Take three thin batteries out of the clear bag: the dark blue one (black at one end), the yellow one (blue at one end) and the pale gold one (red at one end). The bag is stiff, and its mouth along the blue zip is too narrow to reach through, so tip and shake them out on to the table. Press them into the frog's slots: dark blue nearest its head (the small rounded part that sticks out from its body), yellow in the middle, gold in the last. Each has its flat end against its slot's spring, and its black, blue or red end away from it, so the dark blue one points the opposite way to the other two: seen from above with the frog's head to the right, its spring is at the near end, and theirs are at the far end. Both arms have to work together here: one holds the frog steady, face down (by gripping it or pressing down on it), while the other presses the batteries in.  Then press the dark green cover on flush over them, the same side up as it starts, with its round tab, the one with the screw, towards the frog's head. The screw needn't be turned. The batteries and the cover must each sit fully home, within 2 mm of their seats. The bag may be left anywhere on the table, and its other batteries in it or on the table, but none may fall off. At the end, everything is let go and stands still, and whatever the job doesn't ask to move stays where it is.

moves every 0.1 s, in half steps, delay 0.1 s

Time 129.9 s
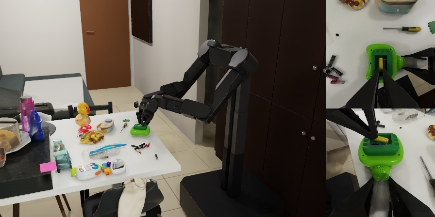C520 R467706713490559420401501512035e524662802 L468692694454588504510500600009e556655652

hold
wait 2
L499502496501500506493
L495504497502500510493
L498508492500500510493
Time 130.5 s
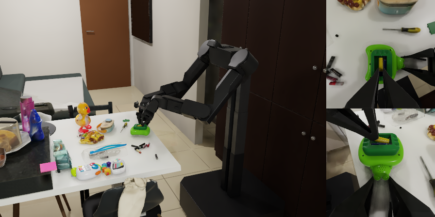C520 R467706713490559420401501512035e524662802 L467692695451587505510500600009e556655652

L498510492501500512493
L501508494499500506493
L505504495
L503502495
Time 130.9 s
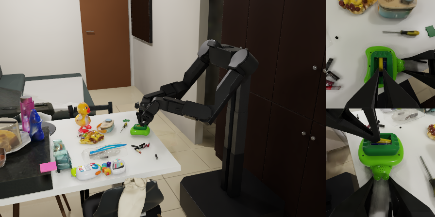C520 R466706713490559420401501513035e524662802 L466693695446584506510499600009e558657652

L503502493
L503502493
L503502493
L503500495
L503500493
L503502495500500500514
L503502493498500500510
L503500493498500502507
L503502495
